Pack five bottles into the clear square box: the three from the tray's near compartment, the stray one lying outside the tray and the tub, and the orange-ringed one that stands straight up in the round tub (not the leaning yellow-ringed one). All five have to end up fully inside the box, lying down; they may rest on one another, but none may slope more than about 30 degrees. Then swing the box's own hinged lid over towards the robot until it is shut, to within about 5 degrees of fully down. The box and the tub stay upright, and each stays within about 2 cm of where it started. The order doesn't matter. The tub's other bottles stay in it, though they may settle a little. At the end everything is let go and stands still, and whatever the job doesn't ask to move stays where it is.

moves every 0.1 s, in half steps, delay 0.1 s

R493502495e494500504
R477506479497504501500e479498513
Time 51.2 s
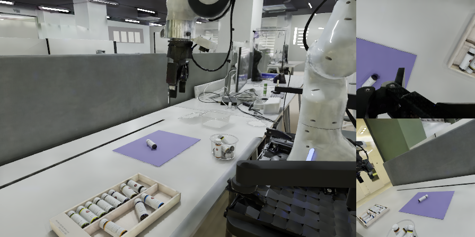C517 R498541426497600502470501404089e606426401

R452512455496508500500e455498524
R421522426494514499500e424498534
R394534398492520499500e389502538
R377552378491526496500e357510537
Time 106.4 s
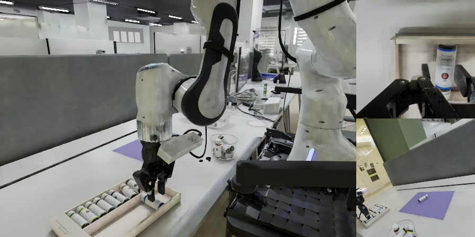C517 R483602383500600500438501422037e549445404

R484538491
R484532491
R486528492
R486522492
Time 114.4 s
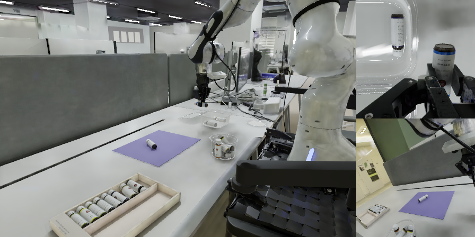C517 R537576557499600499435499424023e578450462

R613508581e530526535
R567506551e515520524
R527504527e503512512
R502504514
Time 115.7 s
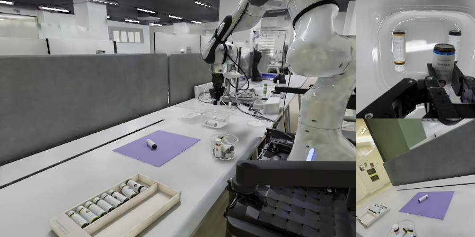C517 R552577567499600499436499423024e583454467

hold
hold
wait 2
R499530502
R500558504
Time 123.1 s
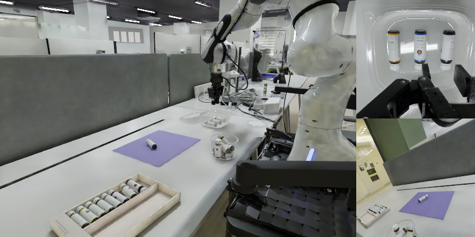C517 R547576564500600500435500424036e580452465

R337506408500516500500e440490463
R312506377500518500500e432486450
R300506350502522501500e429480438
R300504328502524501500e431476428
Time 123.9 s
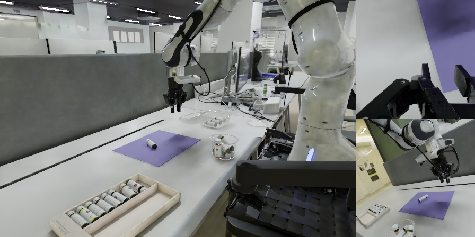C517 R487578519502600498421500439036e559450449

R399498318505522504500e475472423
R425498342505520504500e485474434
R452498376503516503500e495478447
R477496420503512503500e503480464
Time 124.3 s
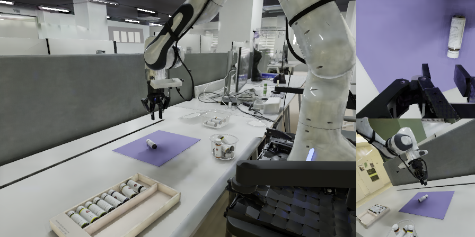C517 R471579492502600499415501447036e554449439

R495496461503508503500e508484482
R507496488503504503500
R513496501
R513496501
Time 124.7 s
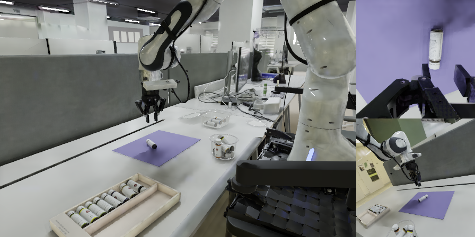C517 R469579487502600499414502449036e553448436

R511496500
R510496498
R510496498
R508498497
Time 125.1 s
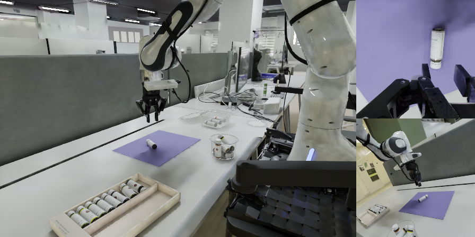C517 R470579487501600500414501449036e553447436

R503498497
hold
hold
R496502498
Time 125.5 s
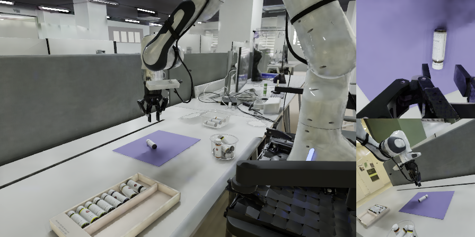C517 R471578487501600500414501449036e554446435

R497502501
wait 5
R491532496
R485560494
R483576490
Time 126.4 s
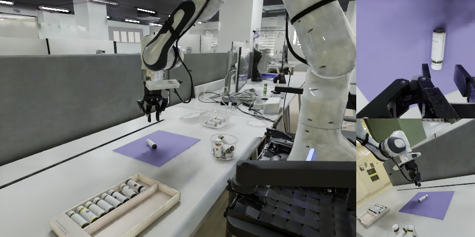C517 R470579486500600500414500449036e553447436

R484596493
R482600496
R482594501
R481568503
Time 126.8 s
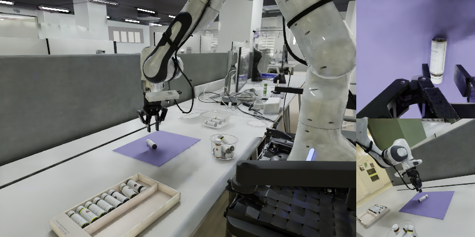C517 R470594484500600499414500449036e549453439

R482556505
R482546505
R484544506
R485542504
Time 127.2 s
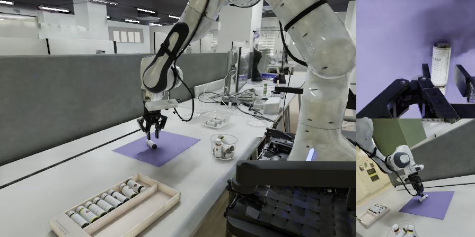C517 R469599484500600499414500449036e546457440

R487538505
R487536505
R487532505
R487530505
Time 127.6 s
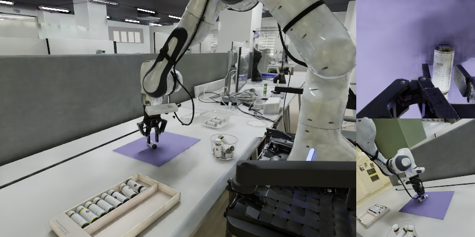C517 R469603484500600499414500449036e544459441

R487530505
R488526503
R488522503
R489516504
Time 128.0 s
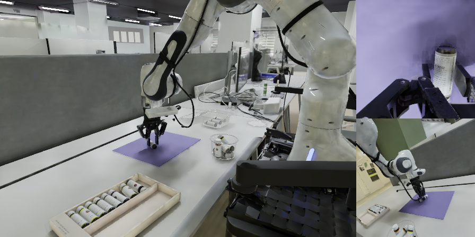C517 R469606485500600499414500449036e544461442

R489512504
R489510504
R489510504
R491510505
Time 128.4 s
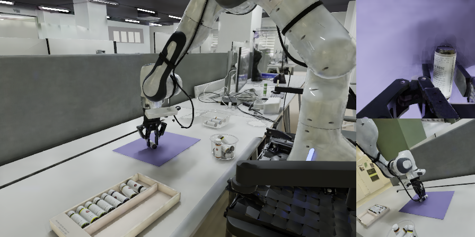C517 R468606484500600499414499449036e543462442

R496508505
R499506506
R502502505
hold
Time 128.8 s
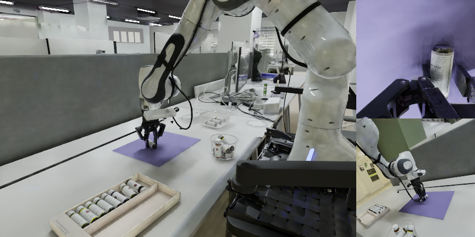C517 R467608485500600500414500449036e542463442

hold
R503496499
R502498496
R502498496
R502498496
R503498497
R503498499
R503498499
R503498499500500500464
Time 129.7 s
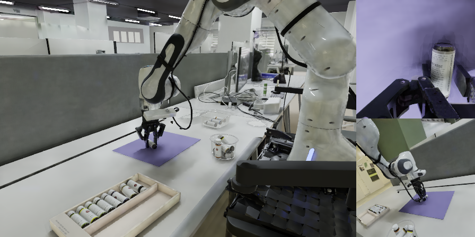C517 R467608485500600500414500449036e542463442

R503498499500500500464
R503498499500500500468
R503498497498500499477
R503498497498500499477
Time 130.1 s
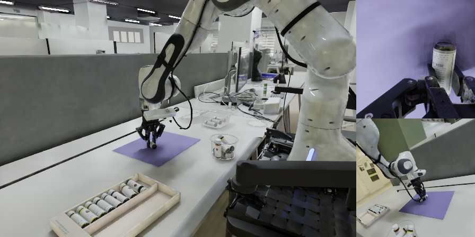C517 R467607485500600500414501449023e542463442

R503498497498500499477
R503498497
R503498497
R503498497
R503498497
R502458496
R501418498
R501380503
R507354505
